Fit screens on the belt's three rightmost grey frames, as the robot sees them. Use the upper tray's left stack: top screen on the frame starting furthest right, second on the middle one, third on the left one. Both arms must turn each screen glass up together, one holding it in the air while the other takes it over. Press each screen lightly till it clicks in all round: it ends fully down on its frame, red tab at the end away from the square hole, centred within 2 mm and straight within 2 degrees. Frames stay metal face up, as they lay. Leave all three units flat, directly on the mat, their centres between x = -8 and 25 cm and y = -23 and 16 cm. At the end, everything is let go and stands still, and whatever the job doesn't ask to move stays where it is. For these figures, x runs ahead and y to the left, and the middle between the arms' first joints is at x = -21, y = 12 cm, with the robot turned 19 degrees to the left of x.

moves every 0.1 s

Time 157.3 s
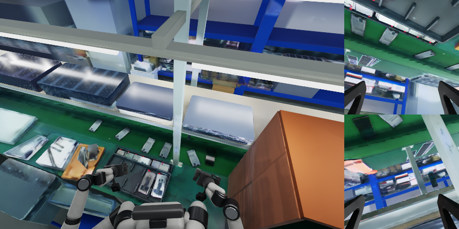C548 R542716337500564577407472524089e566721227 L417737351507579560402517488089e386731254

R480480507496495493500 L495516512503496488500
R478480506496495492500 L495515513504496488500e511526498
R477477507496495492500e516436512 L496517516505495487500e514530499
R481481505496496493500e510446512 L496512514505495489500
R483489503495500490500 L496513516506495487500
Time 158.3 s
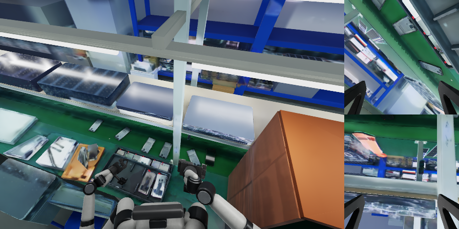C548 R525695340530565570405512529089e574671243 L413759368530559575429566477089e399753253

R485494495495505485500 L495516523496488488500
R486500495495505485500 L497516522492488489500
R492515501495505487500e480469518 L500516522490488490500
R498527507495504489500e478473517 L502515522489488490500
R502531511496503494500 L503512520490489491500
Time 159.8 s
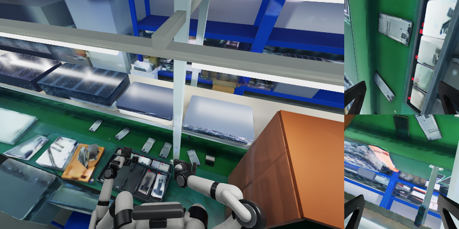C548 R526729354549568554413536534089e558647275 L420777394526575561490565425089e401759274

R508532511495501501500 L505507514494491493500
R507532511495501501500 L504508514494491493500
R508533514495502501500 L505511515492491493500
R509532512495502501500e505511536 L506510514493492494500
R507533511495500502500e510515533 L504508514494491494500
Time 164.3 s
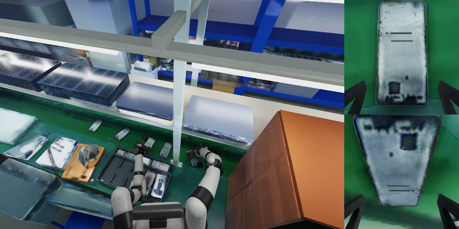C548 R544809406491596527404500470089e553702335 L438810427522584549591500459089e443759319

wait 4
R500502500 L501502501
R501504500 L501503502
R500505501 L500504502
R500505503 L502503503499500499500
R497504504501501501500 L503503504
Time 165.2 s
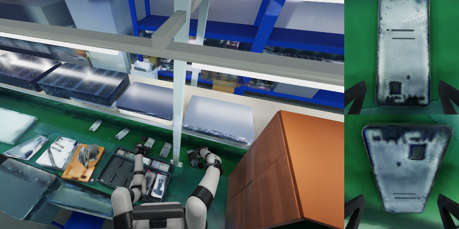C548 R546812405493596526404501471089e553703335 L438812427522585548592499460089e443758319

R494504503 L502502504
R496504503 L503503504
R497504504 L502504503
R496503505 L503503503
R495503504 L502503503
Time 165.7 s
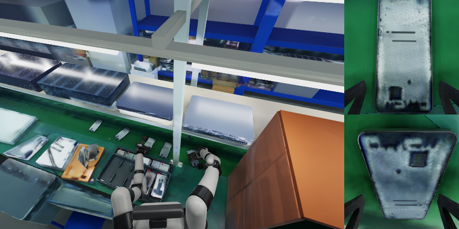C548 R547814405494596526404501472089e552705335 L438813428522585548592499460089e444757321

R494504503e502507500 L502504502
R495503503e503506499 L501504501
R498504500 L502504500
R502505498 L502504501
R500505500 L502505501
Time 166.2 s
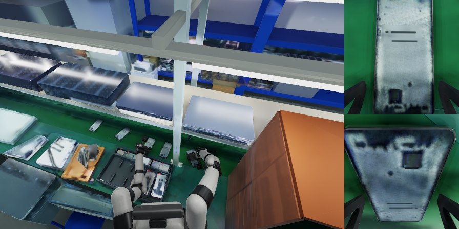C548 R545816405492596526404500472089e553708335 L438815428522585548592499460089e444757321

R500503502 L501506500
R497502503 L501504501
R495502503 L502503501
R495501504 L502501501
R500500500500500500500 L500500500
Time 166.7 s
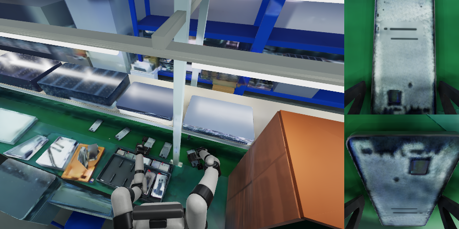C548 R546817405493596526404501472089e552709336 L438817428522585548592499460089e444757321

hold
hold
R499499502
R499499502501500500473 L501499501500500500474
R499499501500500500473 L501499501500500500474
R500499501500500500486 L500501500500500500486
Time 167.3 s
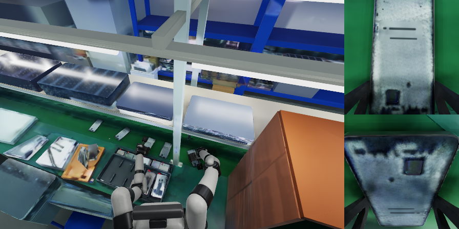C548 R546817405493596526404501472076e552709336 L438817428522585548592499460077e444757321

R499499502500500500487 L500500500500500500487
R499500501500500501487 L500500500500500500487
L500500500500500500487
R500495500 L500496500
R499490500 L500491500
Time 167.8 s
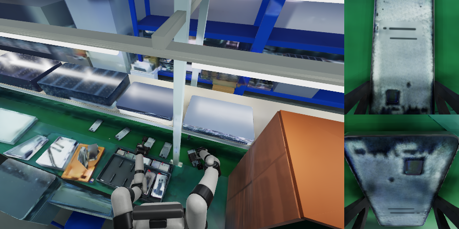C548 R546817405492596526404500472076e553708335 L438816428522585548592498460077e444757321

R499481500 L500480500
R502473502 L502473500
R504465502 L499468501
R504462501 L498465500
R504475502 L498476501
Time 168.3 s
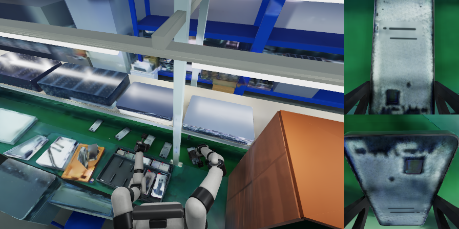C548 R545803405492596526404499472069e556698333 L439803428523585548592497460077e442757321

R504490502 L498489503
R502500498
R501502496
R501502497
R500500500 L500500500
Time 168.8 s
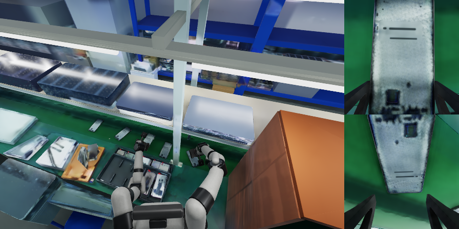C548 R546801406492596527404500472061e557696333 L439800429523584549592498460077e442756321

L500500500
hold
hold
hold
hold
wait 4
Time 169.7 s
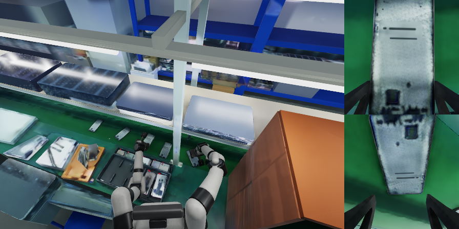C548 R546801406493596526404500472061e557697333 L439801429523585548592498460077e442756321

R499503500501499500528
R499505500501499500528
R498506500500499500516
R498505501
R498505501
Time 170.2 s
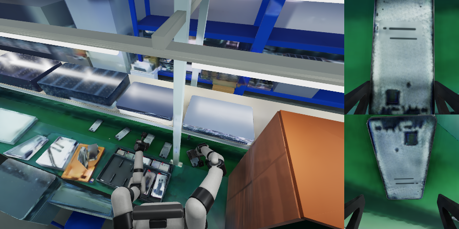C548 R546804405493597525404500472088e556698333 L439801429523585548592498460077e442756321

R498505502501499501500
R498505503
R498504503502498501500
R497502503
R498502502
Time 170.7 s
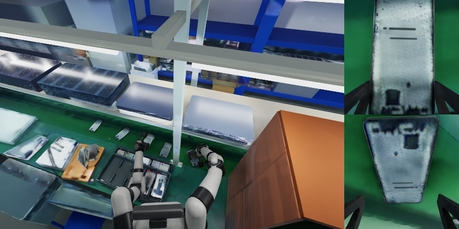C548 R546806405492596526405500470088e556700334 L439801429523585548592498460077e442756321

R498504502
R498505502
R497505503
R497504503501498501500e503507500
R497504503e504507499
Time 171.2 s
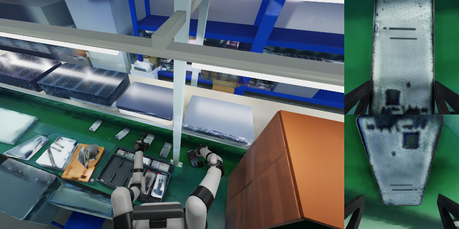C548 R544809407491596527405500468088e555703334 L439801429523585548592498460077e442756321

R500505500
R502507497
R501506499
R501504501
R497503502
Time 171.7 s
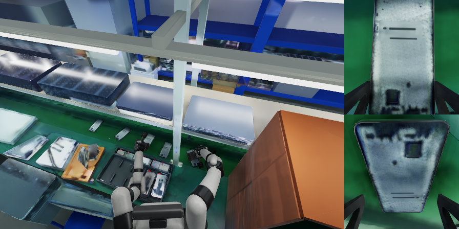C548 R545812405491596526405500469088e555705334 L439801429523585548592498460077e442756321

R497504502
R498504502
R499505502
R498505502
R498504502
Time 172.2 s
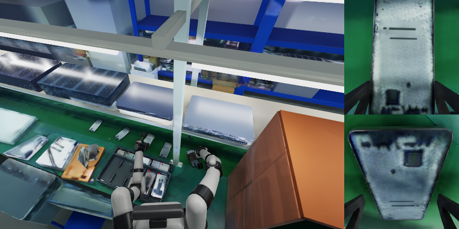C548 R545815405492596525405500469088e554707335 L439801429523585548592498460077e442756321

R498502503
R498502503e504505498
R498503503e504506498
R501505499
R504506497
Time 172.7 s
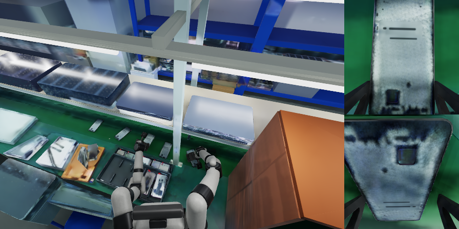C548 R543817406490596527405499468088e555710335 L439801429523585548592498460077e442756321

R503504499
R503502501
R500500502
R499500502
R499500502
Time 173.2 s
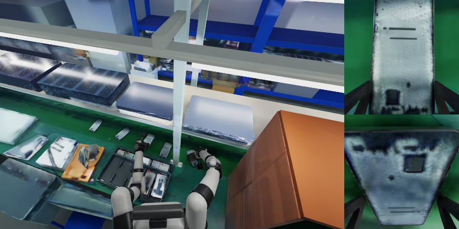C548 R545817406491596526405500468088e555710335 L439801429523585548592498460077e442756321

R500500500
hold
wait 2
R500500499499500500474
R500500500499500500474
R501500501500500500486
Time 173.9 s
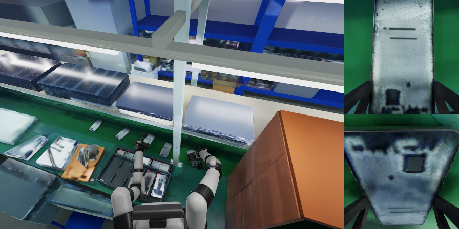C548 R545817406491596526405500468076e555710335 L439801429523585548592498460077e442756321

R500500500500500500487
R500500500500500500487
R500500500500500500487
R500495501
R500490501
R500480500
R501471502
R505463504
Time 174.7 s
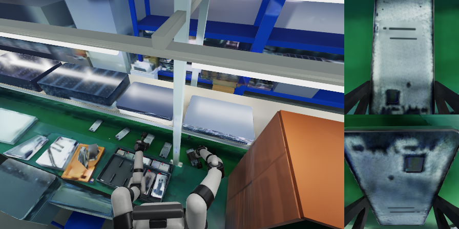C548 R543811405489596525405498468076e557706334 L439801429523585548592498460077e442756321

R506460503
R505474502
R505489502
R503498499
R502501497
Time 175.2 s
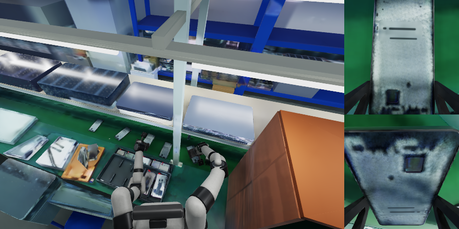C548 R544802407490596527405499468076e559699332 L439801429523585548592498460077e442757321

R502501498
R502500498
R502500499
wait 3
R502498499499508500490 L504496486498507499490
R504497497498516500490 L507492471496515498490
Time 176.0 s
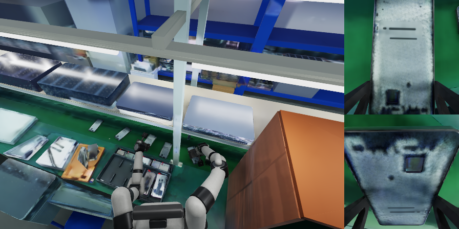C548 R545802405493596525403499476076e560699332 L442799425528585545588496452077e439757319

R503497498498510500490 L500494479498510500490
R502495500499510501490 L497498478497510501490
R502495499499515501490 L505495470495515500490
R501496500499511500490 L504494480497510500490
R501495500499510500490 L501495480498510500490
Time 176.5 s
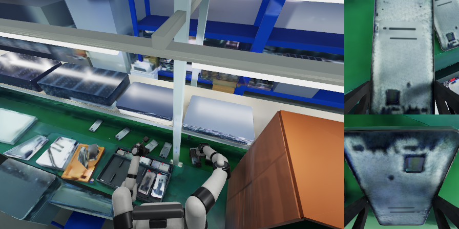C548 R547802403498597523400499495076e562698331 L443798414535588533577493437077e428760313

R500494499499515501490 L509493471496515499490
R500495500500510501490 L507494479497511499490
R501495501500511500490 L505496480497511500490e473491494
R500494500500516500490 L512494472497516499490e466486493
R498494502500510501490 L505494482499511500490
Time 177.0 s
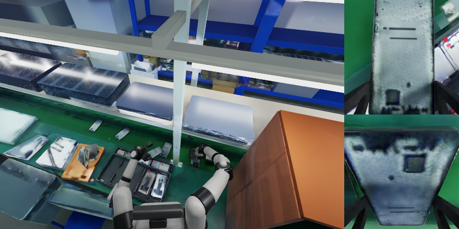C548 R547802400502598518402499519076e564697329 L451796400545588517559485421077e416757308

R501496502500508500490 L504493484501507501490
R501496500500512500490 L511493475501508500490
R501496500500513500490 L516493470501509499490e478493488
R499497499499511500490 L514499469501507500490e478493486
R500497500500511500490 L513497470502506501490
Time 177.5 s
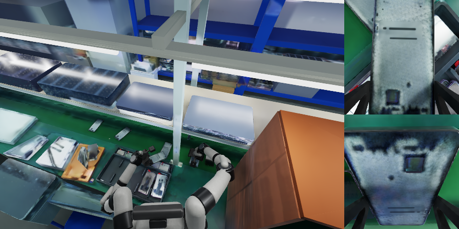C548 R547801399505599515408499538076e566696328 L457792387547588512547487413077e407755301

R500497499500511500490 L517494471503506500490
R501498499500508500490 L512498479502504500490
R501498499499508500490 L511500480502503500490
R500498499499510500490 L515498476504504500490e490497488
R498498499499512500490 L523497469503507499490e490497487
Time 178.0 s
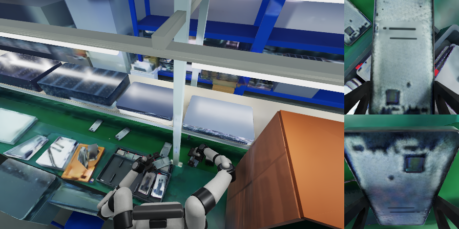C548 R547800397507599511416500554076e567695327 L467791375549587512538491408077e404756295

R499498499500508500490 L512499479501504500490
R499499496501507499490 L512498481502503500490
R499499493501510498490 L518498476504505500490
R497499491500512499490 L524498469503507499490
R498497496501508500490 L513500481502504499490
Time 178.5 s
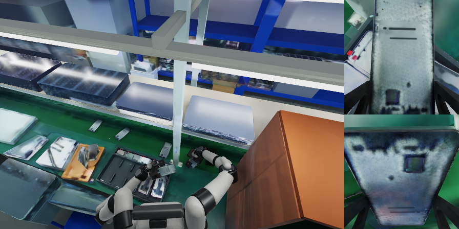C548 R546801393510599509425501566076e568694325 L476791363550586510530494405077e402755291

R499498494502508498490 L512499483503503500490
R498499490502510497490 L517499477504505500490
R493500486501511498490 L517498474504506501490
R496499493502508499490 L509497488504504501490
R498499493502508498490 L512498484503505500490
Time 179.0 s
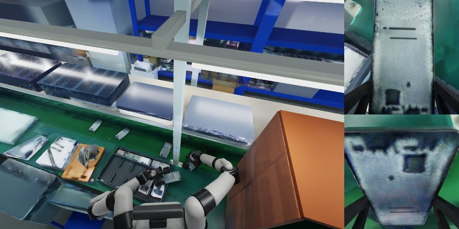C548 R544801388514599509437502578076e570693323 L485792352551586510522498403077e395744295

R497499491502510498490 L516500478504505499490
R493500487501511498490 L521501470503506499490
R495500492501507498490 L513499483503504500490
R496500493502507498490 L513500485502502499490
R495500491502510498490 L516502481
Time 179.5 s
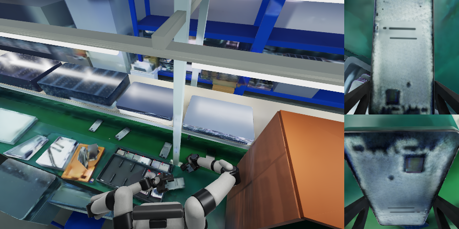C548 R543802382519598509451502587076e570693323 L492794340551585509515501401077e395742296

R491501487502511498490 L523504469500502498490e509507502
R494501492502507499490 L516501481e506502505
R492502492501507499490 L512504484
R491502490502510498490 L514507480501499500490
R487504487502511499490 L519510468
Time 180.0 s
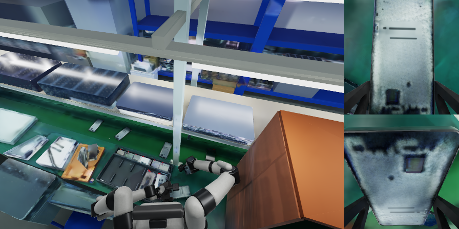C548 R541802376524597507468501595076e570694323 L501797327553585508514501401077e399746296

R489504490501506500490 L513506481
R492505492501506499490 L511508483499499499490e508507500
R493505492502510498490 L512513479e509509498
R488508489502511499490 L515516469498500499490
R488506493502506500490 L513508481
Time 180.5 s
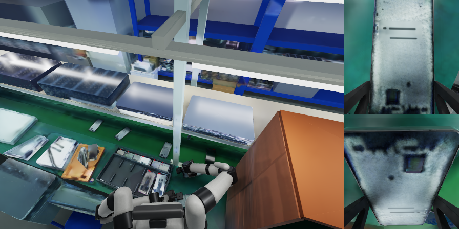C548 R539805370528596504482501598076e568698325 L506803316552585507515499401077e403751293

R490513497502502500490 L509516491
R493521497501502500490 L506526496
R494520496 L503524494
R497515501 L503515497e503501503
R498514505 L505511501e503500505
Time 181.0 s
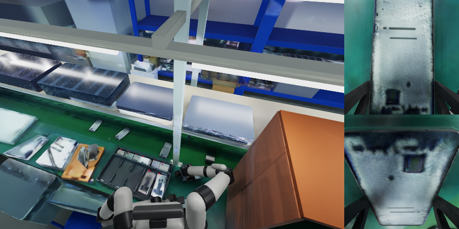C548 R536813366527596502485502599076e567705326 L509813312553584506515498401077e405754291

R499510507503501499490 L502511503
R498508504 L502507502
R498504505 L503502502
R499502507 L502501503
R499500507502500500514 L502501503500499500514
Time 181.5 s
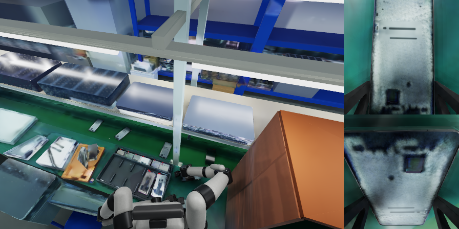C548 R536817366528596503486501599076e566709327 L509817312553585506515498401077e405754292

R499499506502499500514 L501500503500499500514
R499499506502499500511 L501500502500499500511
R499498505 L500500502
R500498505 L500500502
R499499504 L500500502
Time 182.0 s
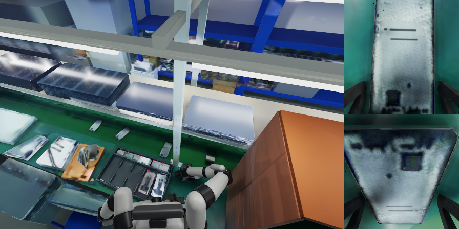C548 R536817367528596504486500599088e566708327 L509817312553584507515498401088e406754291

R499499503 L500500502
R499495502 L500495501
R499490501 L500490500
R500482499 L501480500
R501474499 L502473499
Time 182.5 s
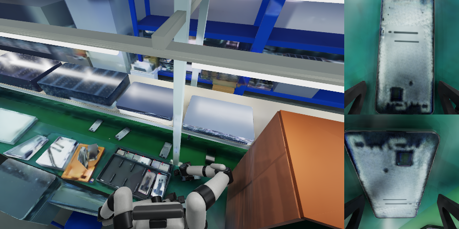C548 R534812369527596506484498599088e566706327 L509812313553585507516498401088e406754292

R505482498 L501481498e498494508
R505495496 L501493497e498495506
R504501494
R503502492
R503502493
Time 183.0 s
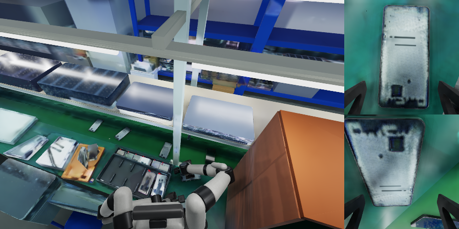C548 R535808370528596507484497599088e567703326 L509809313553585507516498401088e405752294

R503502493
R502501495
R501501497
R500501498
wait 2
R504499502 L497493513501497499500
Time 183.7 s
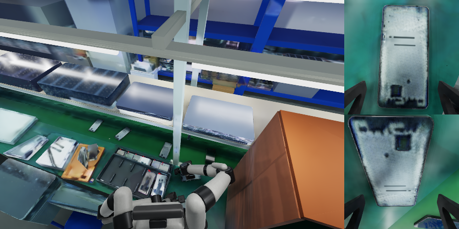C548 R536808369528596505485499599088e567703326 L509809313553585507516498401088e405752294

R507498506 L495486526501494499500
R510498509 L495480536501492498500
R507498509 L496486522500495499500
R507497510 L495488520500496499500
R507496513 L493485525500494499500e497495507
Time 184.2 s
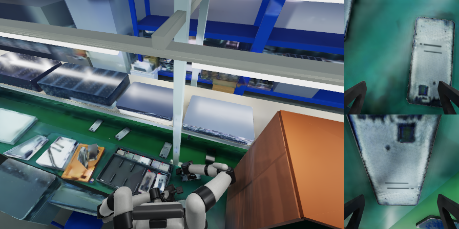C548 R539809369528596503486501599088e568702326 L507802326554583513526498403088e404752295

R510494516 L492482534501492499500e498495509
R508495513 L495487523501495499500
R507495512 L495488523501496499500
R507495513 L494486528501494498500
R510494516 L492484535501493498500
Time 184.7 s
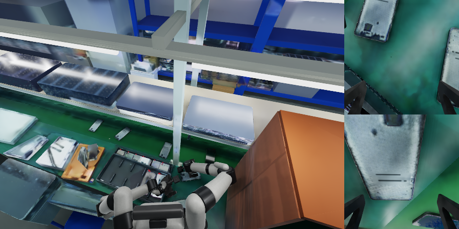C548 R542809372528596503486501599088e568701325 L503796340553582521536500407088e403750298

R508495514 L496489520500496499500
R507495512 L497491520499495499500
R507495513 L495490527499493499500
R510494515 L491490536500491499500e505500510
R508494513 L495495521499494500500e502497509
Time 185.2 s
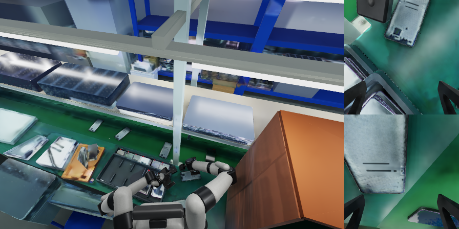C548 R545808376528596503486501599088e569700325 L499792353552582525546498411088e405751300

R507495512 L492497525500493501500
R508495514 L492497530499492500500
R510494516 L487499537499489501500
R508495512 L493500521498493500500
R507495512 L494502521499494499500
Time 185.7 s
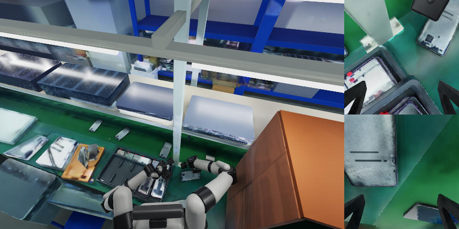C548 R549807379528596503486501599088e569700325 L493791368547582533559499419088e409753304

R508495513 L490508526498492500500
R510494515 L486509535498489501500
R507495511 L494504521498493499500
R504495508 L496505521498494499500
R501496507 L494508528498492500500
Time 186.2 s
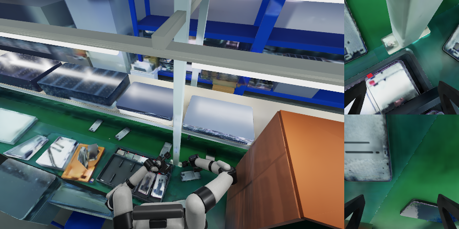C548 R551807382528596503486501599088e569699325 L487796381541584536570496429088e413755307

R501496507 L492510535498490501500
R501496507 L498502524500493500500
R501496507 L498503525501493500500
R501497505 L498507531500491500500
R500499502 L495510538500488501500e527505511
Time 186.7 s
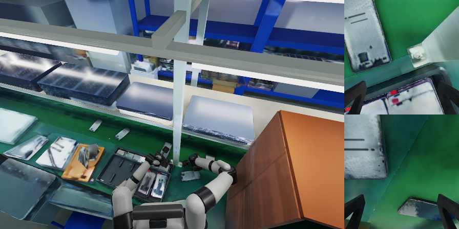C548 R551806383528596504486500599088e569699325 L484801396534585540580496440088e422756312

L499502526501492500500e522505506
L504503523501493499500
L503509528500491499500
L500510533500490500500
L501502526501493500500
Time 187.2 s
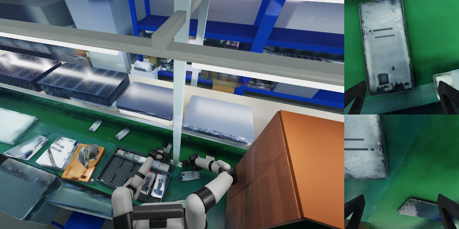C548 R551806383528596504486500599088e569699325 L483806410527585545588497453088e433756318

L503499523502494500500e523499507
L502503521501494500500e524500506
L505505516500495499500
L505505511500496499500
L501501512500496500500
